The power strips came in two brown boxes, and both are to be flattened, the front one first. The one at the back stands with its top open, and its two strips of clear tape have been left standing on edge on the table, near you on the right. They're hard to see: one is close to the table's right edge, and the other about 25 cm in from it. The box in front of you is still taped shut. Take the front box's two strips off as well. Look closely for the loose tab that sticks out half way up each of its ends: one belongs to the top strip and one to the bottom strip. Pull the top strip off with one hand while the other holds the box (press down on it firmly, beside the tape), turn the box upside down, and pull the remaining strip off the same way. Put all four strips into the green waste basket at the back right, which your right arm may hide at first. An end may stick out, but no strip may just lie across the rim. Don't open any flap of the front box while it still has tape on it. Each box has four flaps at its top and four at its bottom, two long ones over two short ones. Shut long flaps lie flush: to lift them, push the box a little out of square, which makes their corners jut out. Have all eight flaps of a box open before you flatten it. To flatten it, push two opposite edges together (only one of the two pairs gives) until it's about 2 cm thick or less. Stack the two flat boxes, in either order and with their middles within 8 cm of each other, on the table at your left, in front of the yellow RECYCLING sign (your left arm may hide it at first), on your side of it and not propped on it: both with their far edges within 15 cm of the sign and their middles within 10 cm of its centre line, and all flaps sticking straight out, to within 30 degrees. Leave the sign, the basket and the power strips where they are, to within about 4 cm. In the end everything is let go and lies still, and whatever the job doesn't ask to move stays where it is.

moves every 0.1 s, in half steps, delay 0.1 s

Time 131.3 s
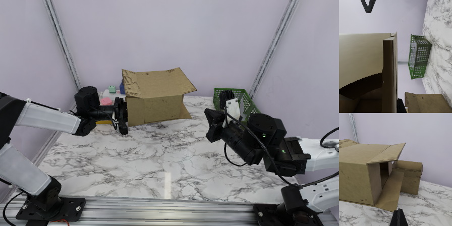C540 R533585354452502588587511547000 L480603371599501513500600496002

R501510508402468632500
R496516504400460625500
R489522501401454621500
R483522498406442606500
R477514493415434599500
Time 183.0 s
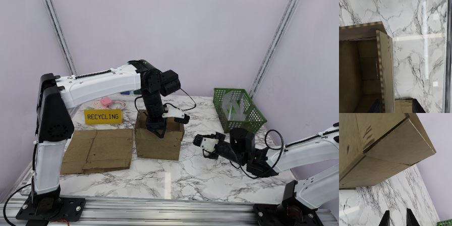C540 R535626364432525569537430562015 L500621355522597496495497400028

R532446473483532541494 L502556510506496511500
R535468478483530531500 L495540512507496507500
R535496491484524518500 L492528512506496505500
R534502495487522512494 L492528509506498505500
R530504497488520511493 L492526506506498505500
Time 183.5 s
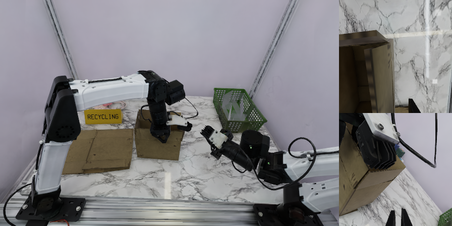C540 R537615358435514575558444560002 L501627356520598497496498400026

R526500491489518509500 L492526506505498507500
R524496491491514510500 L489526504503498505500
R524494494492514509500 L489524506503500505500
R523492499495514509500 L489526506503500505500
R520492496495514509500 L489526506503500505500
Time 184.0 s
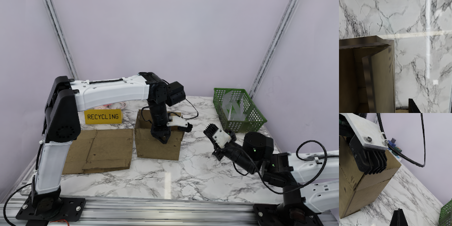C540 R538613356438513578564451559000 L502628356520598497496498400026

R518490497495512509500 L488526505503500505500
R517492499496512507500 L488526505502500507500
R516494503498510506500 L488522505502500507500
R514496505497508503500 L488520505503500505500
R512498505499506501500 L488520505503500505500
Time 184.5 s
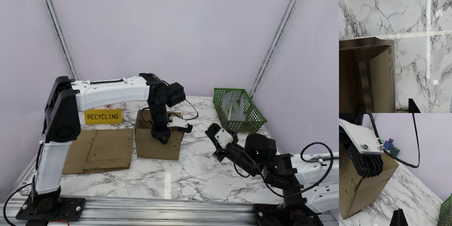C540 R539612355440512579567454558000 L502629356520598497496498400026

R512498505499506501500 L488520505503500505500
R512496505499506501500 L489516504503500505500
R510496504 L493506505
R507498504 L496500504
R504500504
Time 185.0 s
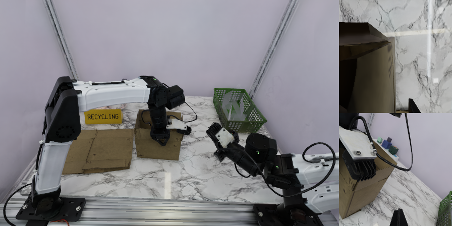C540 R540611355442512580569454557000 L501632356518598498496499400026

hold
hold
L499498499500500500474
L499498499500500500474
L499498499500500500487
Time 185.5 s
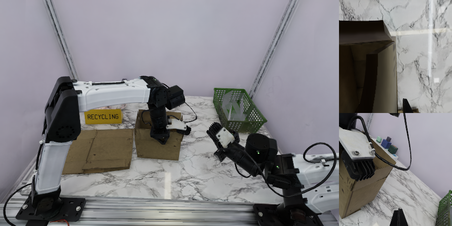C540 R540611355442512580569454557000 L501631357518598500497500400002

L500498497
L501498496
L500496497
L500472494496502499498
L501448490494504495498
L497418492493504483498
L501394493494504468498
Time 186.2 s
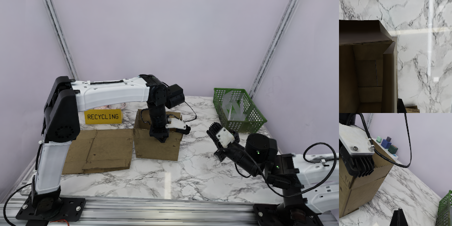C540 R540611355442512580569454557000 L500628356517598498496499400002

L491386495495504458498
L481368497497502449498
L469368499500500449498
L464382498501498453498
L480420498501500466498
